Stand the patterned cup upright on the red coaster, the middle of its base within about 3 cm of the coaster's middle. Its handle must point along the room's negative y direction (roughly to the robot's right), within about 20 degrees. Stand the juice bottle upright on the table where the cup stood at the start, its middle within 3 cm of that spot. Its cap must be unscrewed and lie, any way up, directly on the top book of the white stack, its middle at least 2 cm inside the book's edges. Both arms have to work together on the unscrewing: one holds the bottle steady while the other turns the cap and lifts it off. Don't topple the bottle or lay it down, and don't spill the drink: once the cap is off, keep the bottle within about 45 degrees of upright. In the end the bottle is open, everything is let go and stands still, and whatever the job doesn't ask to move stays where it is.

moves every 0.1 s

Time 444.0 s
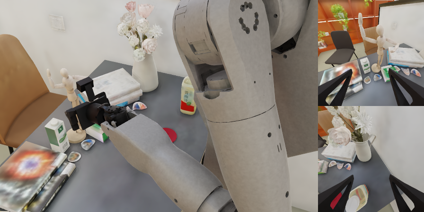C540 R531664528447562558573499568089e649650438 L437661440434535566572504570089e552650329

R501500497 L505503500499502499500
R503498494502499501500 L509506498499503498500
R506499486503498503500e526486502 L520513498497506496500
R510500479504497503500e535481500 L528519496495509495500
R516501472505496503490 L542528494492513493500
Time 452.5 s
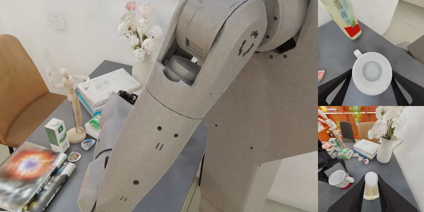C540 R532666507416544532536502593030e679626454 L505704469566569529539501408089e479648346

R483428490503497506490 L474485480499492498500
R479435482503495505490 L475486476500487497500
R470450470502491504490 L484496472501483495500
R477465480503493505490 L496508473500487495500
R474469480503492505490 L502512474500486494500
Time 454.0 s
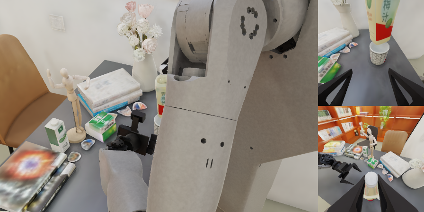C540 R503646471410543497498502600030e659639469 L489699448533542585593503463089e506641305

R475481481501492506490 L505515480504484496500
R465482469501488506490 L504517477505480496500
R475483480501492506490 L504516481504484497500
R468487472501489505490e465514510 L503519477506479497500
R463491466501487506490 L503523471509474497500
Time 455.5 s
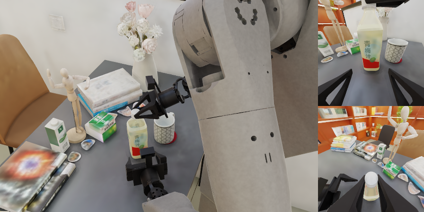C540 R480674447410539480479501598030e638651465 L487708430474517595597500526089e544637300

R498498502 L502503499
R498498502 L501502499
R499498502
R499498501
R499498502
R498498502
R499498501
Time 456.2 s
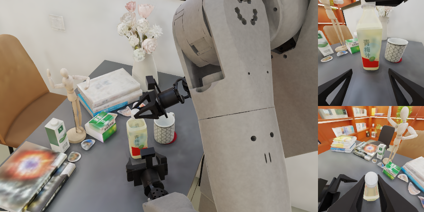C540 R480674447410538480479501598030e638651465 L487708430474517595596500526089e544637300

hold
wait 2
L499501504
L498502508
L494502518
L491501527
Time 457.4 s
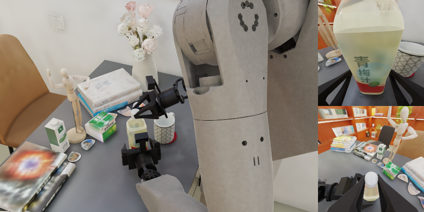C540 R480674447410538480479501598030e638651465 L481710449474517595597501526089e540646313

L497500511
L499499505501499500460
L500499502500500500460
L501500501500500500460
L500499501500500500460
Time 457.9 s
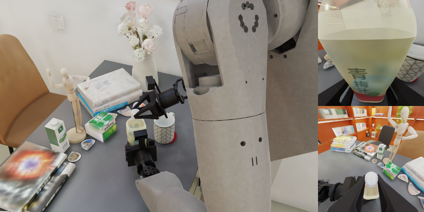C540 R480674447410538480479501598030e638651465 L481709451474517595596501526058e540647315

L500499501500500500460
L500499501500500500460
L501500500500500500460
R500500500500497500490
R500500500500493500490
R501500499500484500490
R501499499500478500490
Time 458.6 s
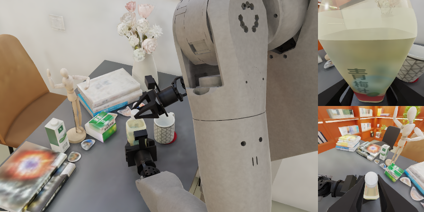C540 R480674446412537472470500595030e636650469 L481710451473517595596500527058e540647315

R501499500500473500490
R501500501501480500490
R500499501501480500490
R500499502501485500490
R501499500500480500490
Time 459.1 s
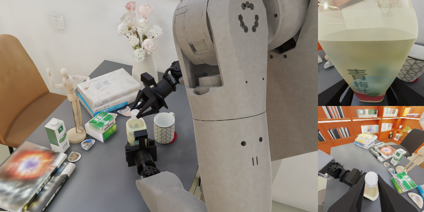C540 R480674446429538440435500576030e627646487 L481710451473517595596501527058e540647315

R500499502500484500490
R500498500500479500490
R499499502501484500490
R500500501500479500490
R499498502500484500490
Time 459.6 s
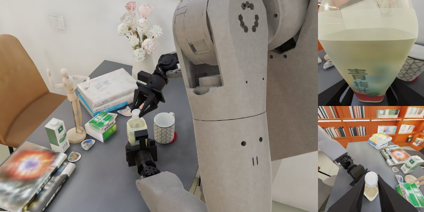C540 R481674446449537422416500555030e617643495 L481710451474517595596501526058e540647315

R500499501501477499490
R499496501501471500490
R501496501501466500490
R498489500501472500490
R497485501500480500490 L498500500
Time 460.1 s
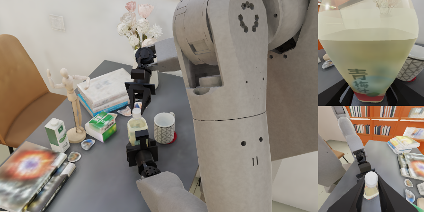C540 R483673445490538408401501511030e596639502 L482710451474517595597500526058e540647315

R496482501500490501490
R499484501500496501490
R502489501
R502492501
R502497502e499494508
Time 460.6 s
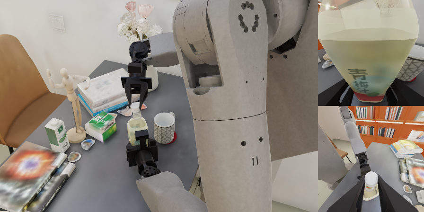C540 R482666444498537407400500502030e591637503 L482710451474517595597500526058e540647315

R502499502e500494507
R501499504
R500499503
R501499502
hold
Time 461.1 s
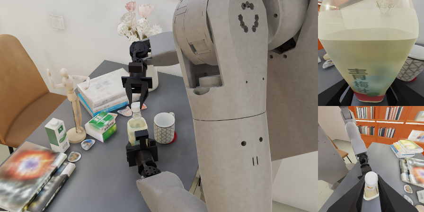C540 R482666445498537407400500502030e592636505 L482710451474517595597500526058e540647315

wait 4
R498500503500504500490
R496500505500508500490
R493501512500519499490
R492503516500527499490
R494506520500533498490 L500500499500500500514
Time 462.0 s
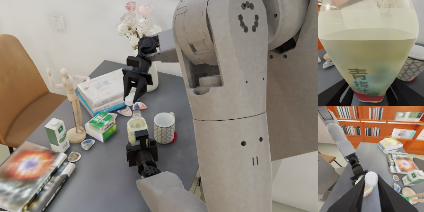C540 R476664452469538413406498533030e601637505 L482710451474517595597500526059e540647315

R494507522499537498490 L501500498500500500508
R494506520499536499490 L502498491500500500527
R499506510498523499490 L504497493501501500520
R499506508498522498490 L508498488500501499511
R497504506499517499490 L507498492
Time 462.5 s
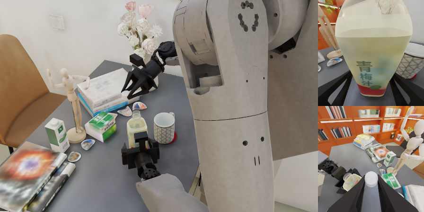C540 R471666462430539440435499576030e618642497 L481709448473517595596501527085e541645312

R491502516500523500490 L510494481500501499505
R487511522499530498490 L513491469501501500505
R482519534499534497490 L516491462
R480526533498531496490 L517495463
R475530538499530495490 L514497475
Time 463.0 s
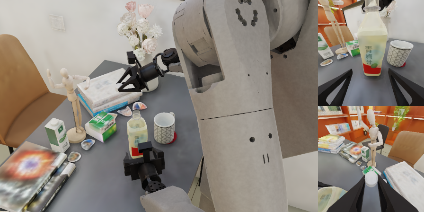C540 R463672481410542486484499599030e620649483 L485706433473518595596501527089e544638302

R472530544499529495490 L510495485
R471530543498528495490 L507497494
R480517524498517498490e472513471 L503496500
R481517522498516498490e469511472 L502497501e492498496
R487512517499512498490 L503498501e490498495
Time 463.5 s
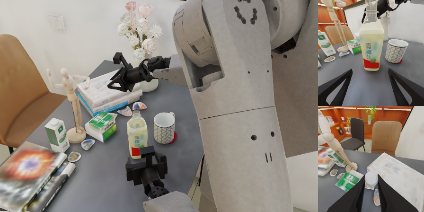C540 R452683500414547520522499597030e606656468 L487706429473518595596500528089e544635298

R484522527498517496490 L502499501
R486514514498510498490 L501499502
R482519524498515498490 L501499501
R485510516499511499490
R483517521498512499490
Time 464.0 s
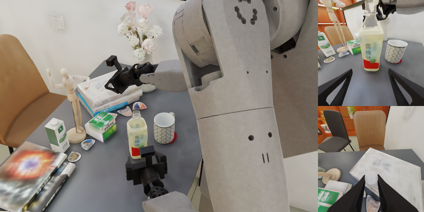C540 R447692512424552538544499590030e592657461 L487706429473518595596500527089e542635297

R478521519498511499490
R483525518499509498490 Le491499496
R485517507499504500490 Le490499496
R490508501
R496507500 L498500499
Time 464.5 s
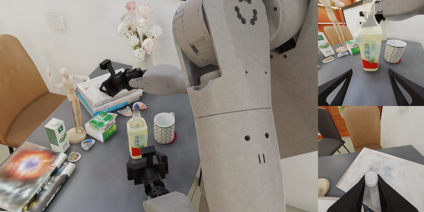C540 R441701518429554545554500584030e582656459 L488706430474518595596500526089e540635297

R498503499500499500524
R499501499500499500524
R499500499500500500521
R499500498
R499500498
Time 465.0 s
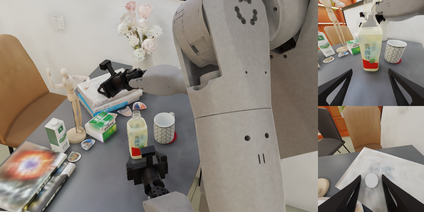C540 R441701518428554545553500585051e582656459 L487706430474518595596500527089e540635296

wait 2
R502499496
R505497495
R509491491
R515489487 Le492499497
R518490486 Le491499497
R520492487
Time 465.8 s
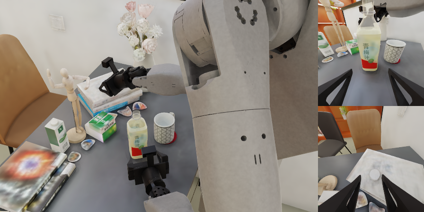C540 R444695513428553545553501585051e587658456 L488706430474518595596500527089e538635296

R515493490 L498499500
R511495493
R506499497
R503501500
R502502501
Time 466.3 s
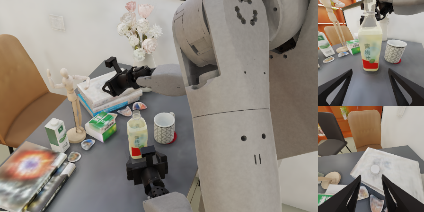C540 R448693510428553545553501585051e591658454 L487706430474518595596500527089e538635296

R502501501
R502501501
R502501501
R502501500
hold
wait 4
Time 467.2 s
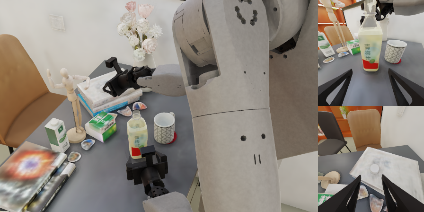C540 R448693510428553545553500585051e591659454 L487706430474518595596500527089e538635296

hold
hold
hold
hold
hold
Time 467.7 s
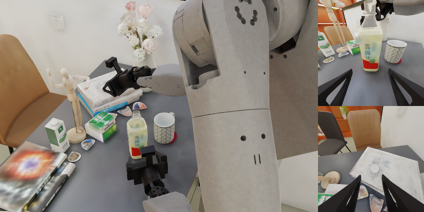C540 R448693510428553545553500585051e591659454 L487706430474518595596500527089e538635296

hold
hold
hold
hold
hold
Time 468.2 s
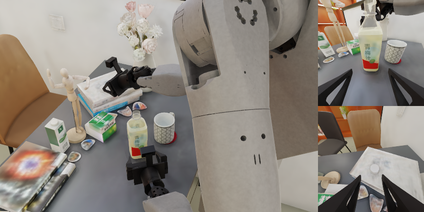C540 R448693510428553545553500585051e591659454 L487706430474518595596500527089e538635296

done
